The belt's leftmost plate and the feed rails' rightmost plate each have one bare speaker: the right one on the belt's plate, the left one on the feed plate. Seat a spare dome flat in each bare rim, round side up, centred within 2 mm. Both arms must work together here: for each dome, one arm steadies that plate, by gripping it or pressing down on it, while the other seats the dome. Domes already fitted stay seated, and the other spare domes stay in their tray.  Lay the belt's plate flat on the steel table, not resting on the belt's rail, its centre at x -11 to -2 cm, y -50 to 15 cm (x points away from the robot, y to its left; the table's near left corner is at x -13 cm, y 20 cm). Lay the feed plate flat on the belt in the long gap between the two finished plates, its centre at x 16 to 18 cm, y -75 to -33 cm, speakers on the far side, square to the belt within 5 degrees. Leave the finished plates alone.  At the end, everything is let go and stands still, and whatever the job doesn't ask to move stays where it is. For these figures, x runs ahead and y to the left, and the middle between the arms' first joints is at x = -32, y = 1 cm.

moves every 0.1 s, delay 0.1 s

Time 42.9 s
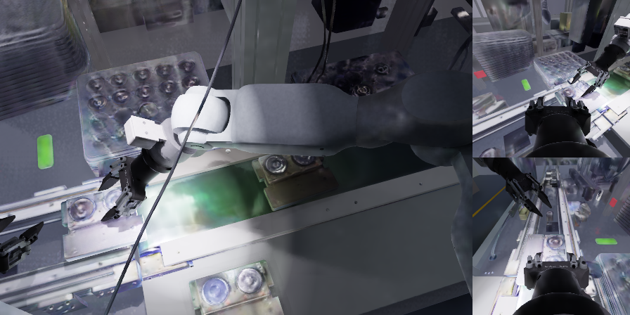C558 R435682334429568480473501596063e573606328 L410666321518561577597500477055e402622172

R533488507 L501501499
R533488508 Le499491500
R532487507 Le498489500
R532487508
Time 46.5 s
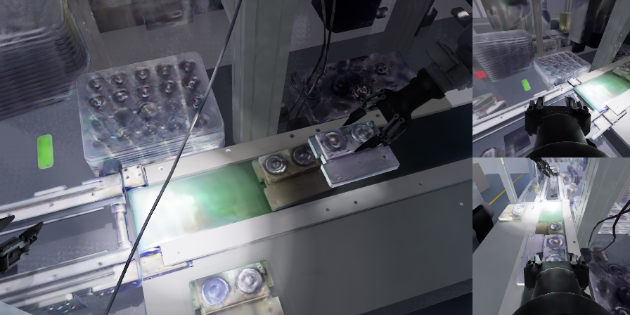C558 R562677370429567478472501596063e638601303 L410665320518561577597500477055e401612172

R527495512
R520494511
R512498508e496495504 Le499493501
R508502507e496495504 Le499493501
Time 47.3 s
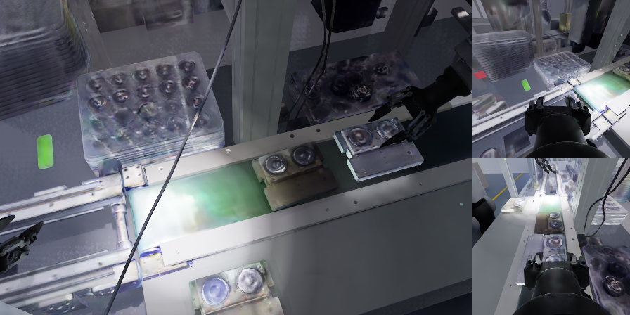C558 R576681374429567479473501596063e636601306 L410665321518561577597500477055e401611173

R501498505
R502498504
R502498504
R501496504
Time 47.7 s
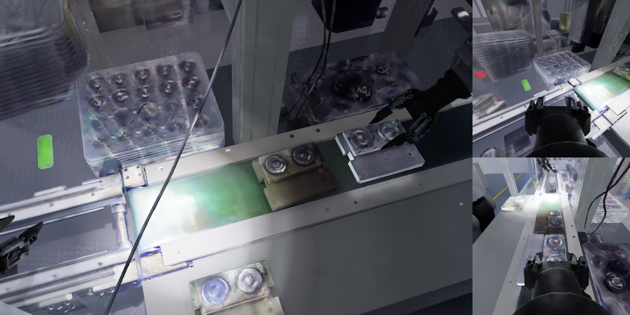C558 R578683375429567479473501596063e634601307 L410665320518561577597500477055e401611173

R499494504e502501498
R498493504e503503497
R498493504e504503497
R498493503
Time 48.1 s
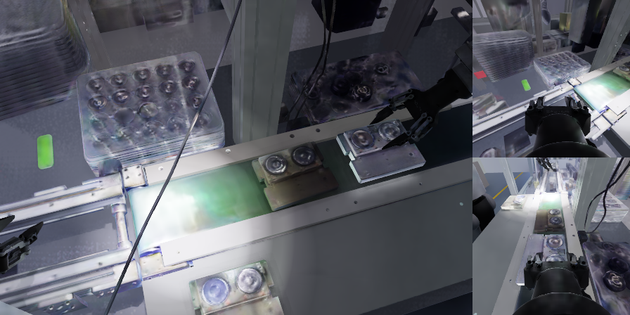C558 R578683375429567479473501596063e634600307 L410665321518561577597500477055e401610173

R500496502
R500498501e504504497
R498498501e504506496
hold
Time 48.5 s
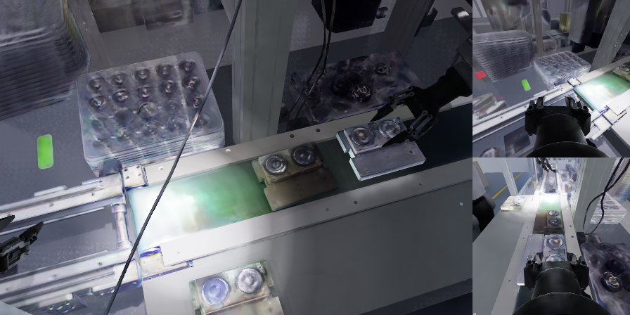C558 R578681376429567480473500596063e634600307 L410665321518561577597500477055e401610173

hold
Re503504498
Re504505497
Re504505496
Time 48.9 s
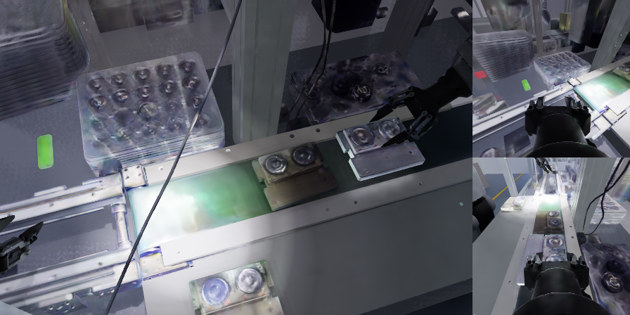C558 R578682376428567480473500596063e633600308 L410665321518561577597500477055e401610173

Re504505496
Re504505496
R500508501
R500515502
R500518501
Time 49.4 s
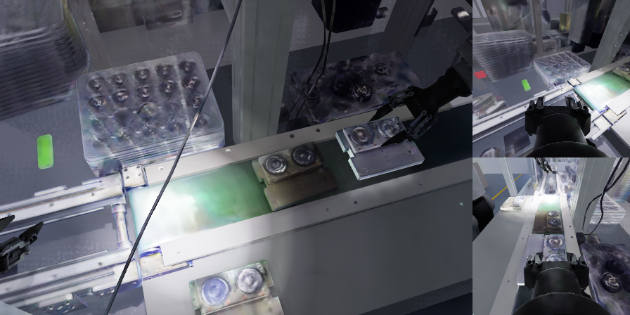C558 R578683376428567480473500596063e633600308 L410665321518561577597500477055e401610173

R500515501
R499511501
R499509500
R498505501501500500516
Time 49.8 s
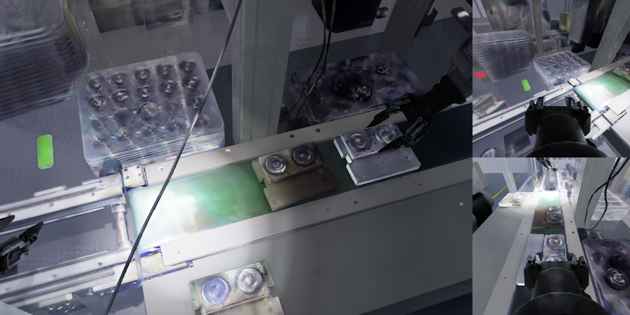C558 R578688376428567480473500596063e631603309 L410665321518561577597500477055e401610173

R499504500500500500516
R500503499500500500514
R502503498500500499505
R502492497
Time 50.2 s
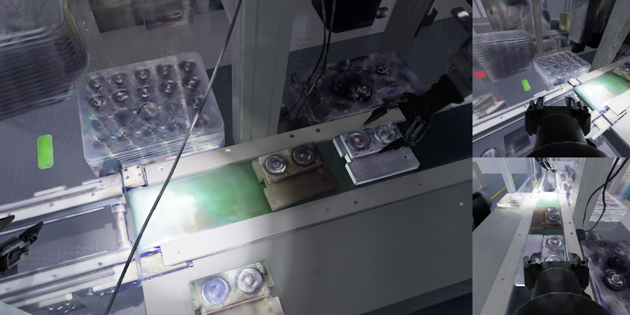C558 R577688377428566481473499596077e632602309 L410665321518561577597500477055e401610173

R502480497
R502471496500501497500
R503469494500502494500
R501481495501502496500
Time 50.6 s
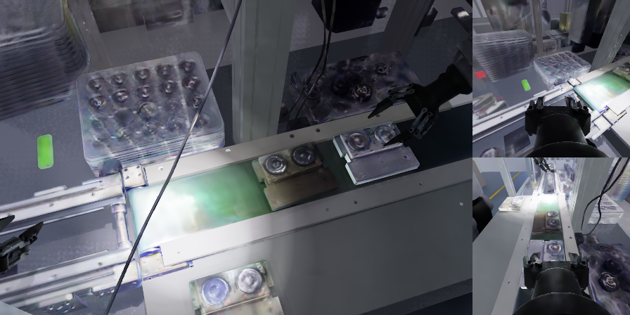C558 R578678377429569482475500597077e634598307 L410665321518561577597500477055e401610173

R500496496e502490496
R502506495e498496501
R502505498
R501504498
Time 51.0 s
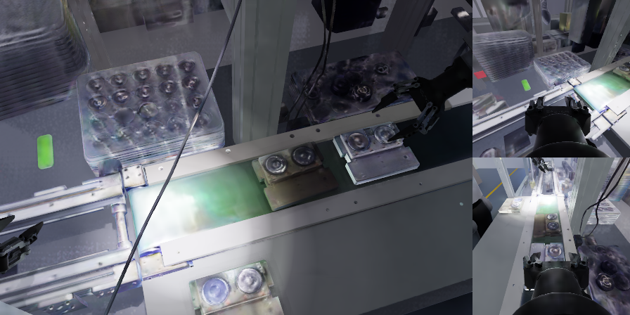C558 R578674376430570484477499597077e637593304 L410665321518561577597500477055e401610173

R501505498
R501504499
R502503499
R501502499
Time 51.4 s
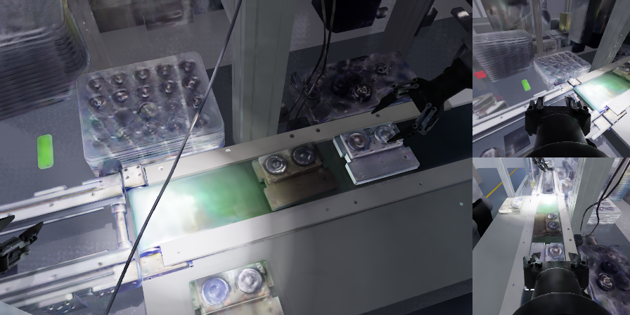C558 R578675376431570484476499597077e636593304 L410665321518561577597500477055e401610173

hold
hold
hold
hold
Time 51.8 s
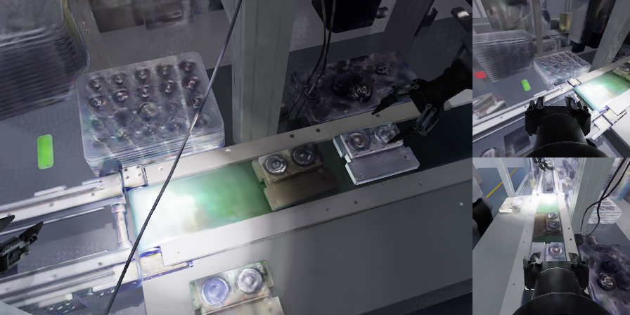C558 R578675376431570483476500597077e636593304 L410665321518561577597500477055e401610173

hold
hold
hold
hold
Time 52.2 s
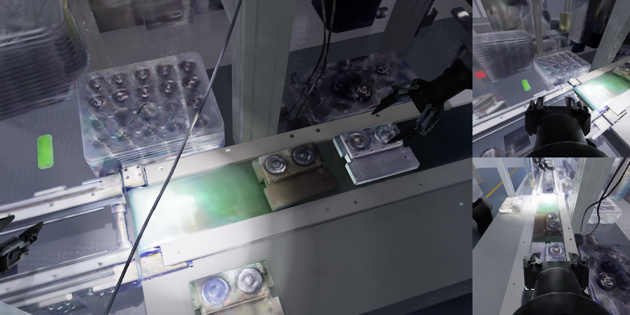C558 R578676376431570483476500597077e636593304 L410665321518561577597500477055e401610173

hold
hold
hold
hold
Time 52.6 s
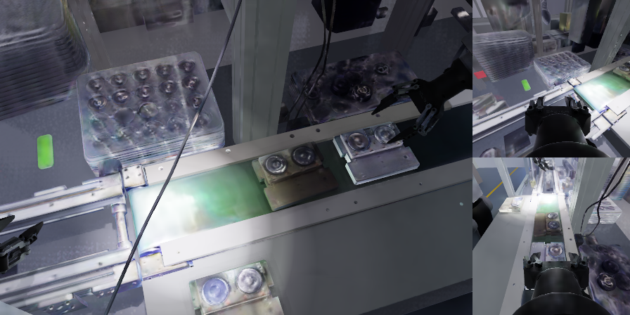C558 R578676376431570483476500597077e636593304 L410665321518561577597500477055e401610173

done
